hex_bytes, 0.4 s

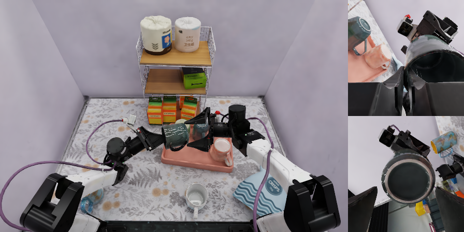R 56 586 400, -95 22 21, 11 89 -44, 90. L -36 626 409, 81 -14 57, 18 -87 -46, 7. Camera 862, 0 77 64, 100 0 0

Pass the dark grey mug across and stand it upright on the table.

9D180D6E76E08B84B200075877A6719D05BE99CFFF
